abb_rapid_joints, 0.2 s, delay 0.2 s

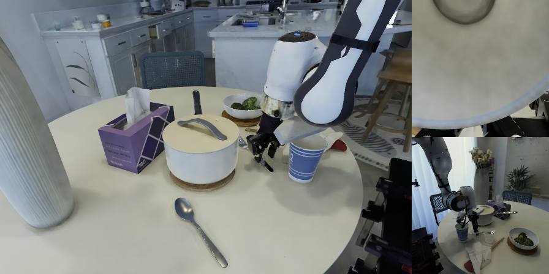R joints 7 25 -13 -142 -10 176 35, 501 -62 20, 15 -11 -98, 51 86 -2, 44. Camera 302 503 435, 50 -70 -51, -82 -57 -3
MoveAbsJ [6.9,25.1,-12.9,-142.1,-10.1,176.1,35.1], vmax, fine, tool0;
g_MoveTo 44.1;

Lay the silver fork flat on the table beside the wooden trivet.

MoveAbsJ [6.6,27.0,-12.6,-141.2,-9.7,178.3,35.5], vmax, fine, tool0;
g_MoveTo 44.5;
